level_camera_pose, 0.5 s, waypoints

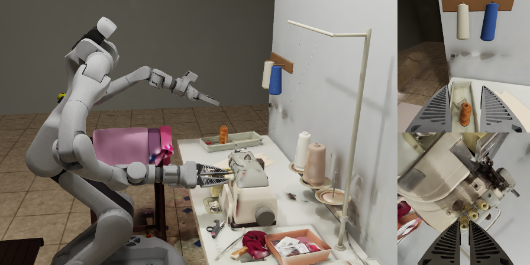R 101 721 1487, 98 10 14, -3 -70 71, 19. L 80 633 2214, 86 43 27, 31 -1 -95, 73. Camera 904, 0 34 94, 100 0 0
R525680622598510514497430571019 L520658804586543527531499405073

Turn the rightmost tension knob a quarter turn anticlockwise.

R525680622599510514497430571033 L520658803586544527530500405075
